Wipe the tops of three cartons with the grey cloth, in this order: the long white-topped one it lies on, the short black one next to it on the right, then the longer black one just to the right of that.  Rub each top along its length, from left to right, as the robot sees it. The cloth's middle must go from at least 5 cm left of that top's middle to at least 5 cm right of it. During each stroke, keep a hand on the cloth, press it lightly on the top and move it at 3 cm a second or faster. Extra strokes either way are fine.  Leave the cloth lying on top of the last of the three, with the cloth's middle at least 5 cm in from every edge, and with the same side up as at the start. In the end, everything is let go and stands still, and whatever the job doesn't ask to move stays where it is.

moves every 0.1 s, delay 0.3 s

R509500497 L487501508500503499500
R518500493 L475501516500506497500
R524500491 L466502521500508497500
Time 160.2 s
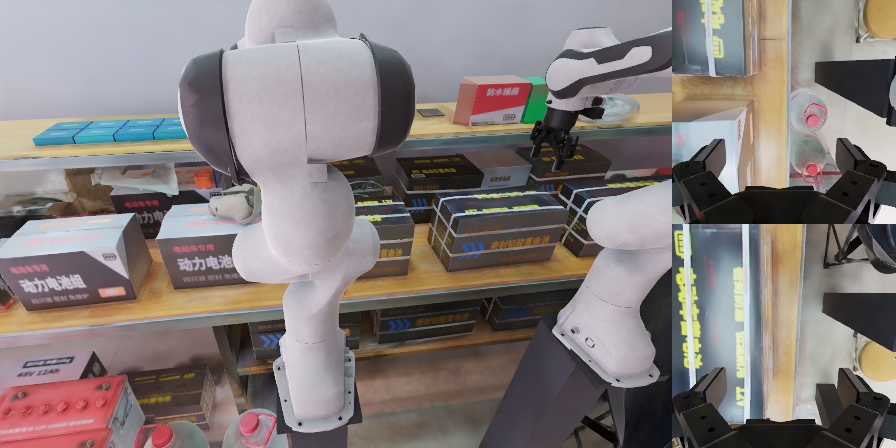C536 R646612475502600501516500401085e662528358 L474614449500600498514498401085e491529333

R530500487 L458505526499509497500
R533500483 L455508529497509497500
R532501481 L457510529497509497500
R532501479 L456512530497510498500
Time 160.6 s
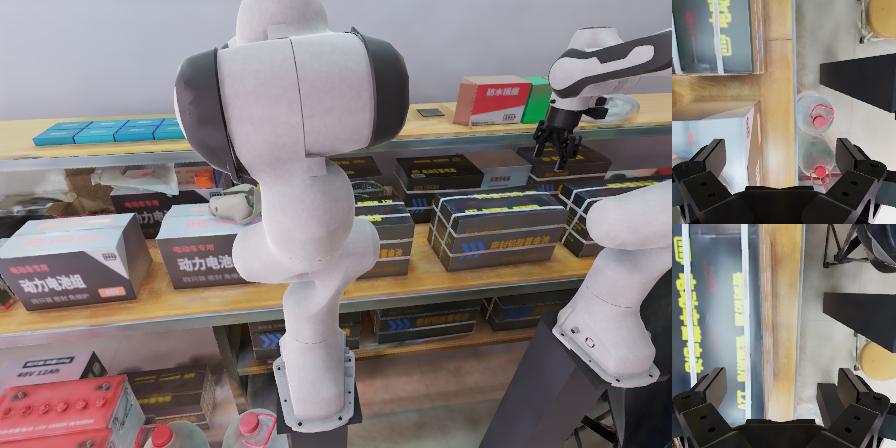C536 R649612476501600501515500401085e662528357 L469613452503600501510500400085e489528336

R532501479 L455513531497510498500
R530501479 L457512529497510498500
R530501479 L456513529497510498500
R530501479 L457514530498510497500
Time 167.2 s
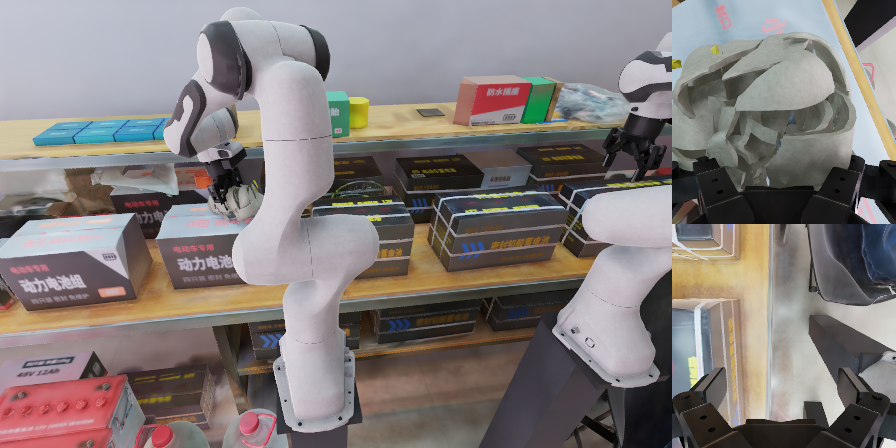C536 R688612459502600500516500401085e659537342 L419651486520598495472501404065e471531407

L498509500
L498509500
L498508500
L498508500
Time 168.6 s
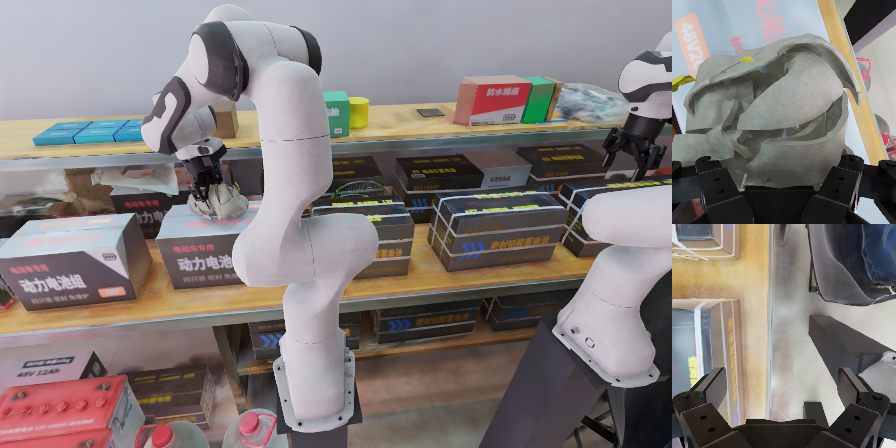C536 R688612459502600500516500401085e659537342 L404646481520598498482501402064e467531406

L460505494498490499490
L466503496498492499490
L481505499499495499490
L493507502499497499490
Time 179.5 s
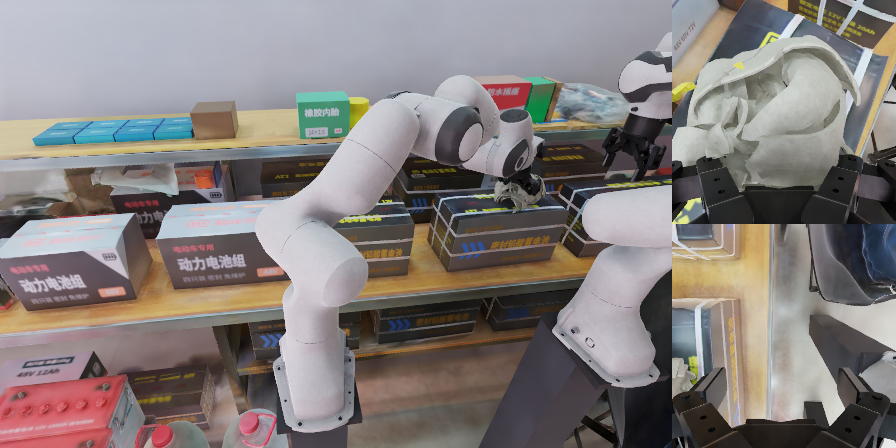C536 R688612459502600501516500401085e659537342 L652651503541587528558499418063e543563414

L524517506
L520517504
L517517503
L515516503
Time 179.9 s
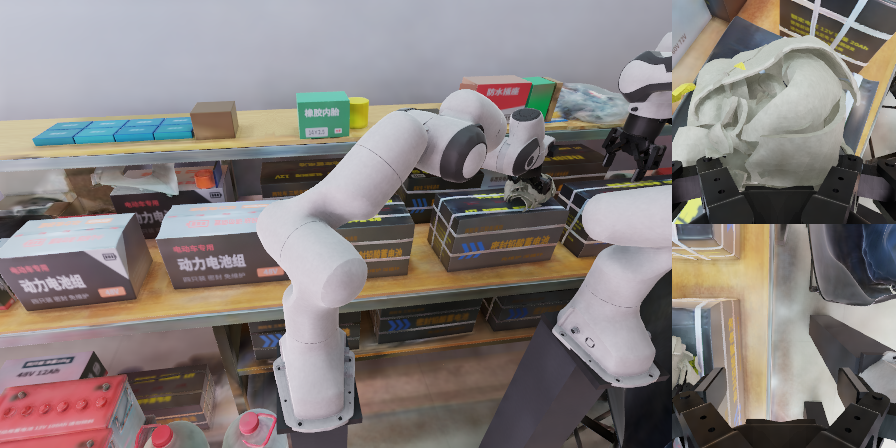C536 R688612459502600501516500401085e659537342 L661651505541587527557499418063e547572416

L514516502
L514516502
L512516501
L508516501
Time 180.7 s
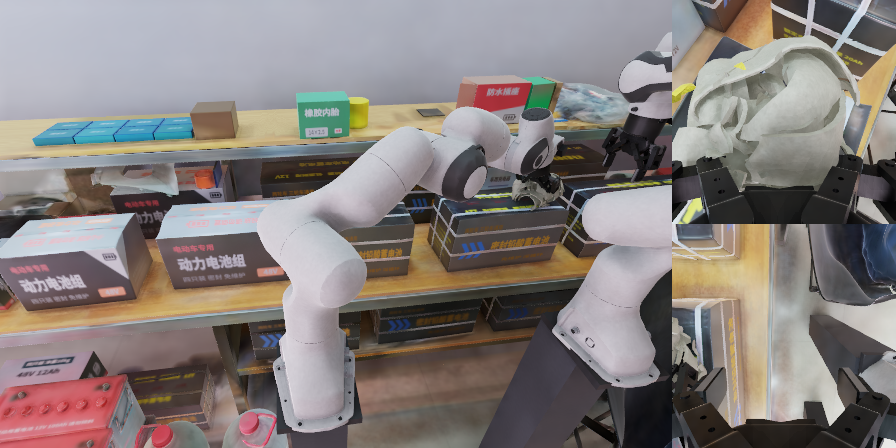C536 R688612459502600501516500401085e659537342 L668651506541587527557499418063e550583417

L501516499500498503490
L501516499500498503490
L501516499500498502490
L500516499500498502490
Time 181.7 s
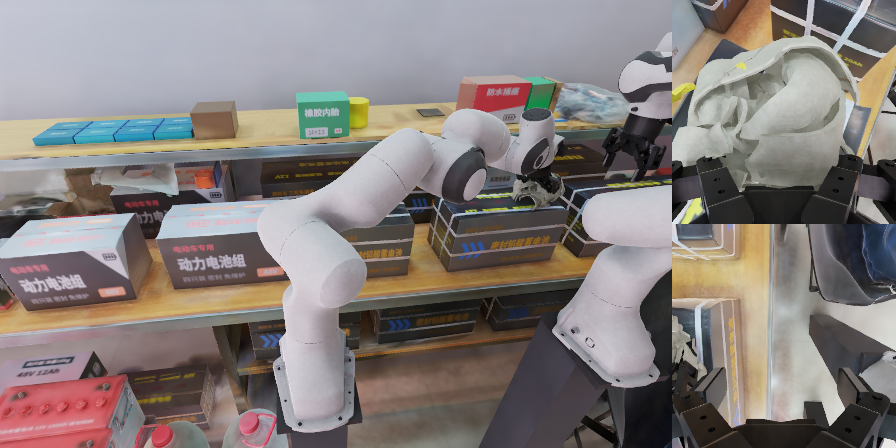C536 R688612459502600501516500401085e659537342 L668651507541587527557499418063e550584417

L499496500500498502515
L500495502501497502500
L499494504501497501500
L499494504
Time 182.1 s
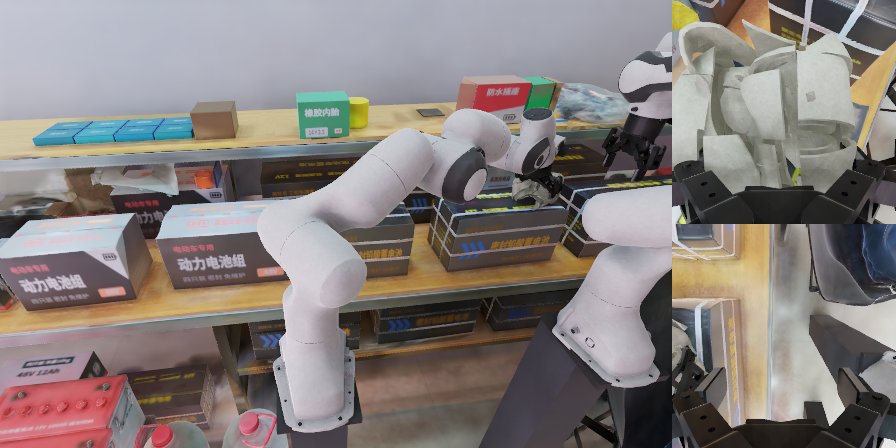C536 R688612459502600501516500401085e659537342 L668652506541587527557499418084e550584417

L500494504
L500496503
L500499502
hold
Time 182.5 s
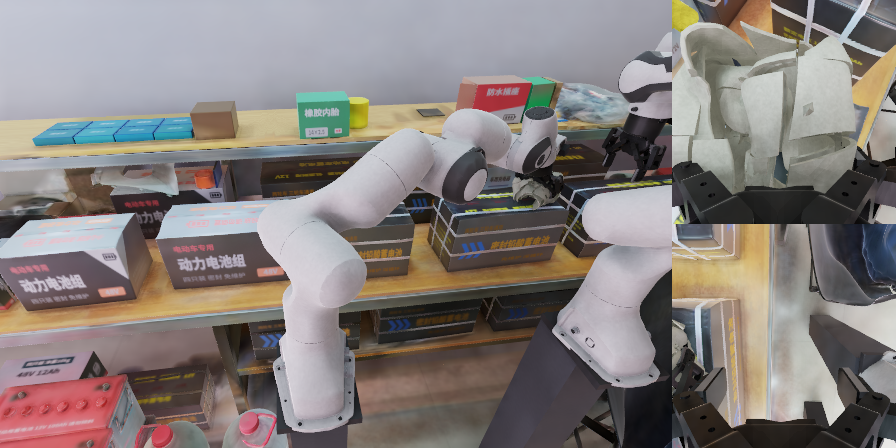C536 R688612459502600501516500401085e659537342 L668651506540588527559499419085e550584417

hold
L499498499
L498493498
L494485495
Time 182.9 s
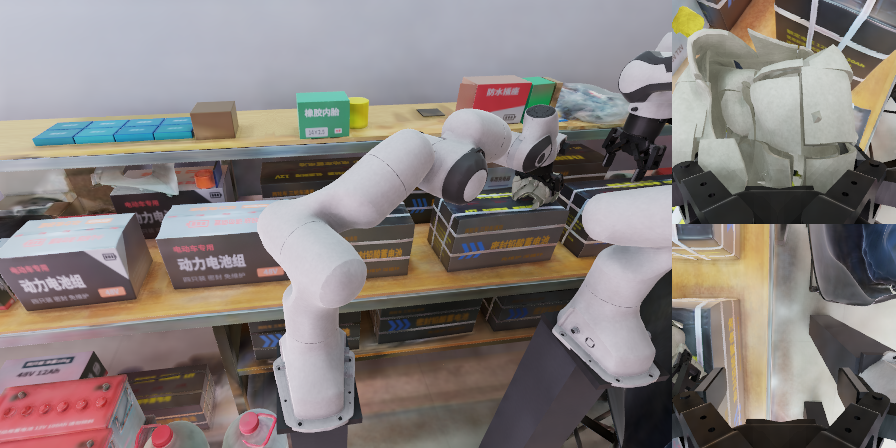C536 R688612459502600501516500401085e659537342 L668650507539588528559500419085e550584417

L491478493
L483463488
L476452482
L466439475
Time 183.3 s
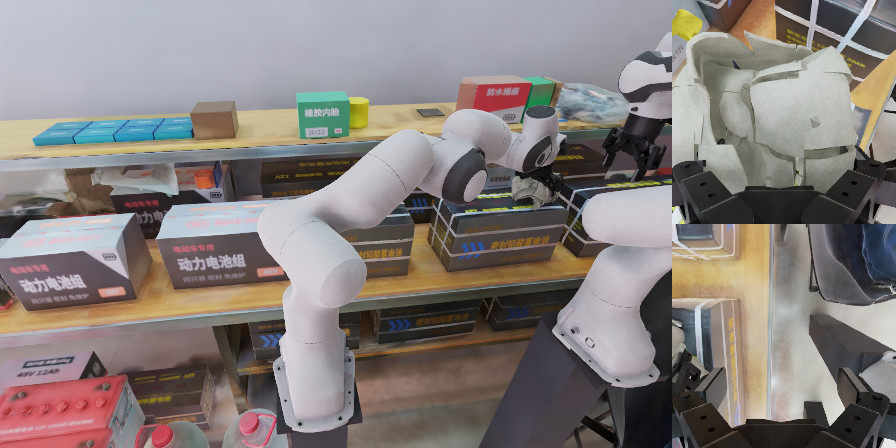C536 R688612459502600501516500401085e659537342 L668650507539587528559500419085e550583417

L459431469
L463449472498501502500
L469470476498501503500
L476492481498501503500
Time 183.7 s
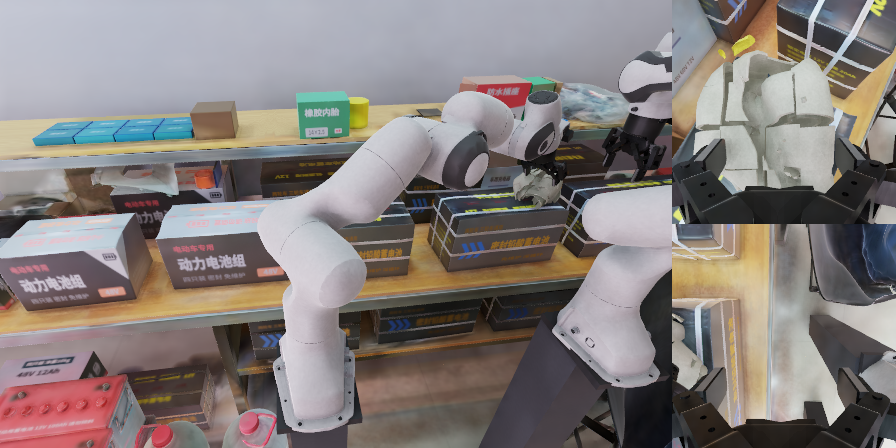C536 R688612459502600501516500401085e659537342 L666637505541586530559500419085e548573415

L483504485498501503500
L488507487
L490504489
L491501490
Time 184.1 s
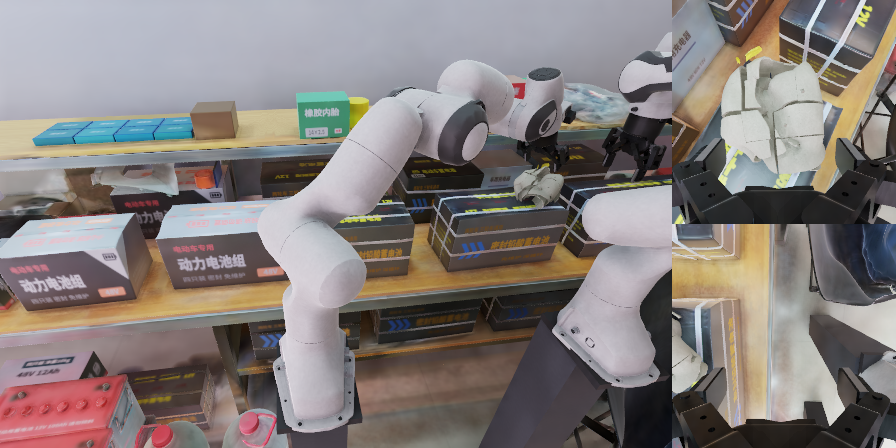C536 R688612459502600501516500401085e659537342 L660625502540587529560500420085e543560411

L490502492
L491507494
L493511496
L496512498
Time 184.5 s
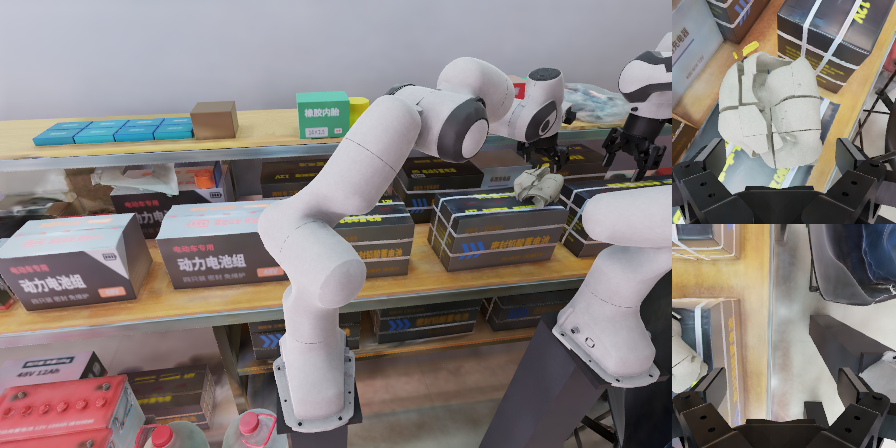C536 R688612459502600501516500401085e659537342 L660624500540587529559500420085e542558410

L499509500
L502504501
L503500502
L504498502
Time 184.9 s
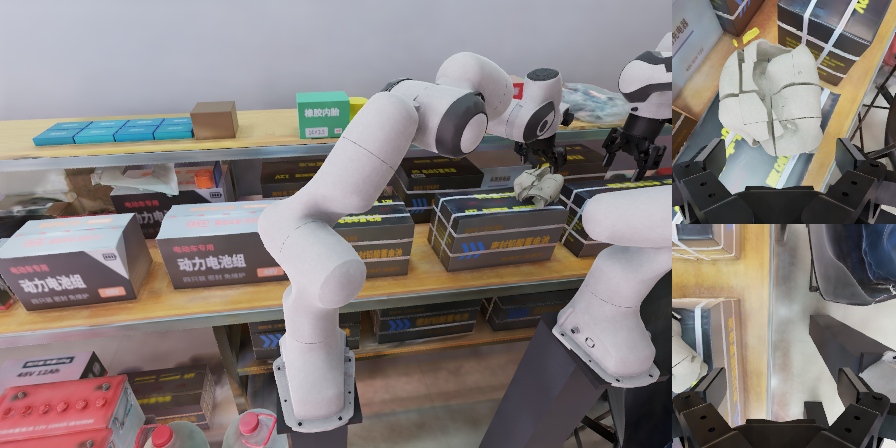C536 R688612459502600501516500401085e659537342 L657626499538588528559500419085e541556409

L503498502
L503498502
L503498502
L503499502
L502501501
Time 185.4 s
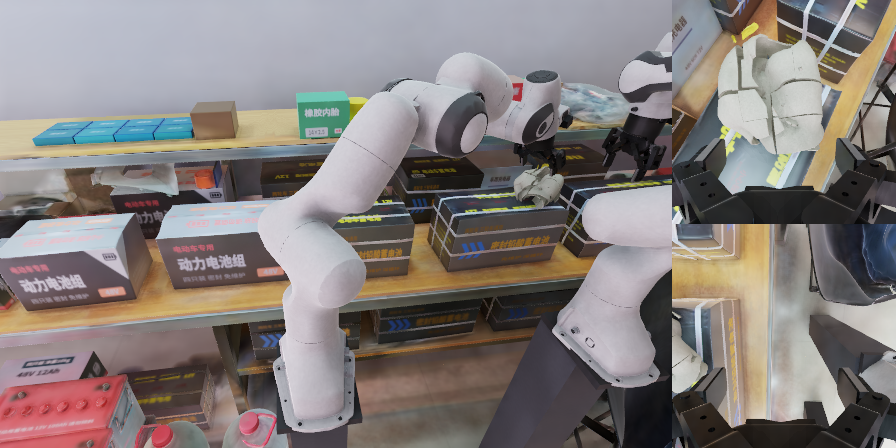C536 R688612459502600501516500401085e659537342 L657627498538588528559500419085e541556409

L502502501
L501503501
L501503501
L501503501
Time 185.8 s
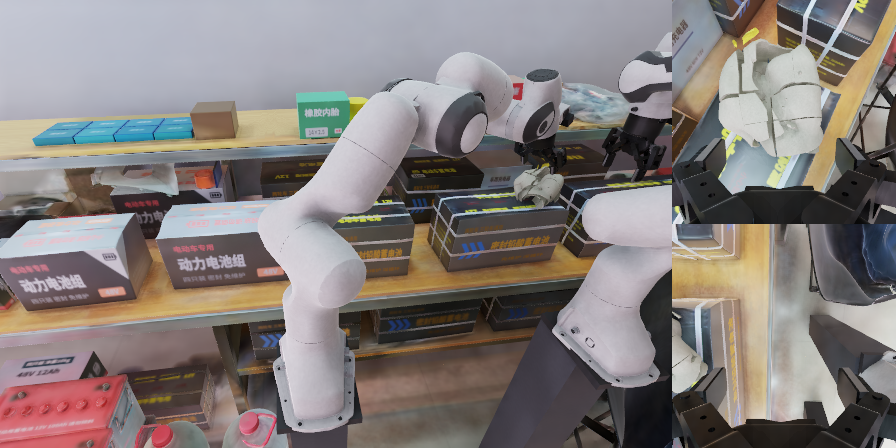C536 R688612459502600501516500401085e659537342 L657626499539588528559500419085e541556409

L502502501
L501502501
hold
hold
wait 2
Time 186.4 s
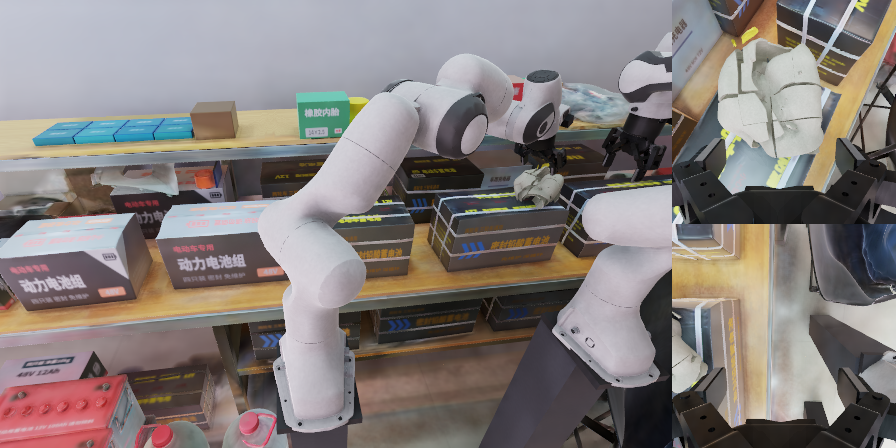C536 R688612459502600501516500401085e659537342 L658627499539588528559500419085e541556409

hold
hold
hold
hold
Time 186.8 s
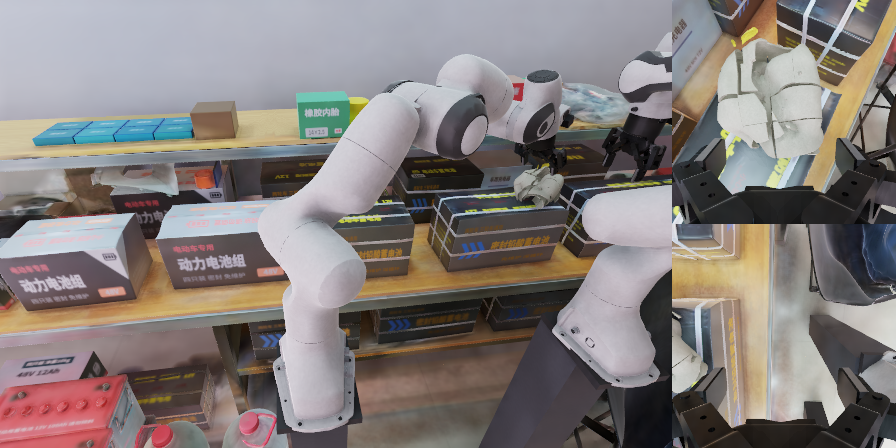C536 R688612459502600501516500401085e659537342 L658627499539588528559500419085e541557409

hold
hold
hold
hold
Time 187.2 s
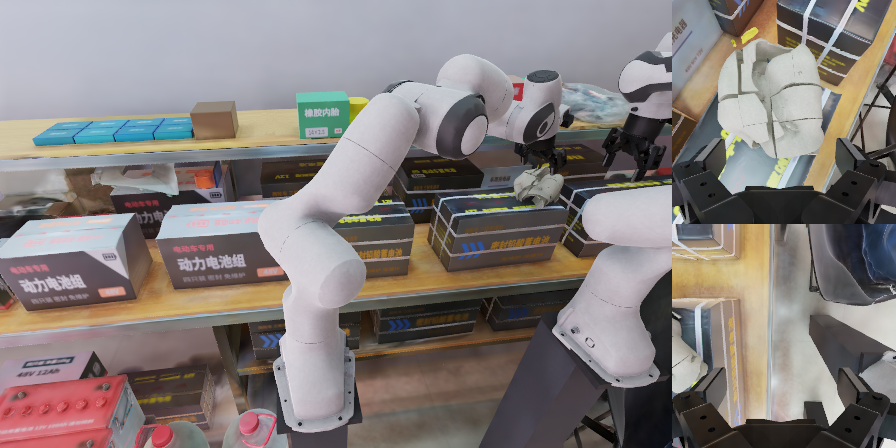C536 R688612459502600501516500401085e659537342 L658627499539588528559500419085e541557409

hold
hold
hold
hold
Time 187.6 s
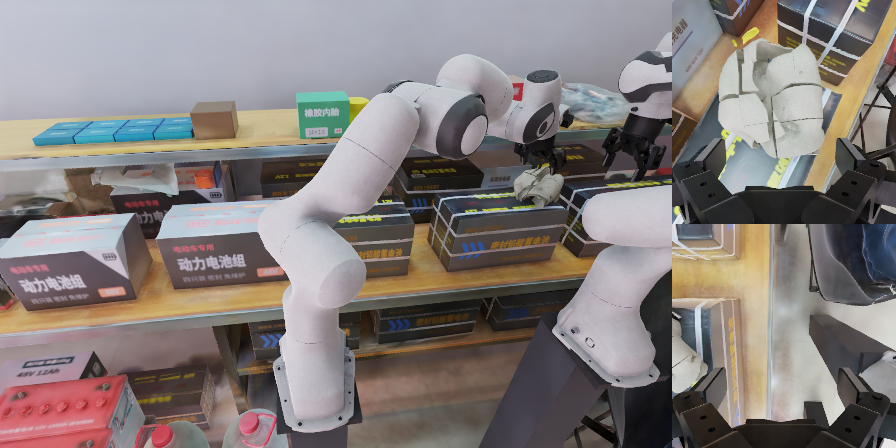C536 R688612459502600501516500401085e659537342 L658627499539588528559500419085e541557409

hold
hold
hold
hold
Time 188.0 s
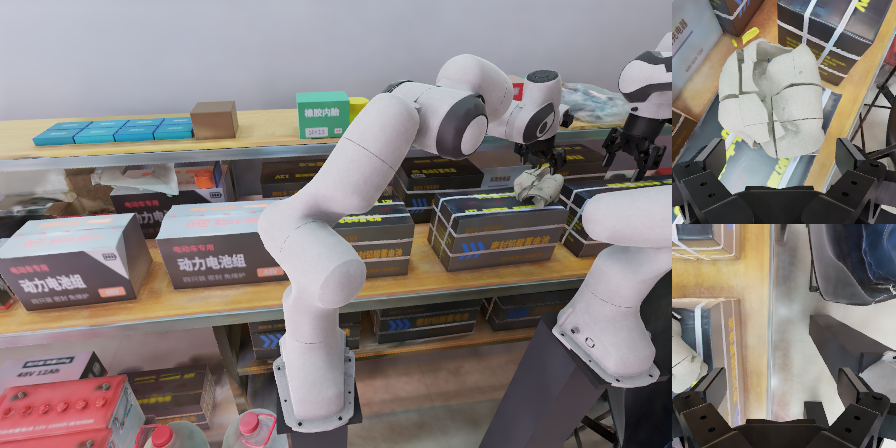C536 R688612459502600501516500401085e659537342 L658627499539588528559500419085e541557409

done
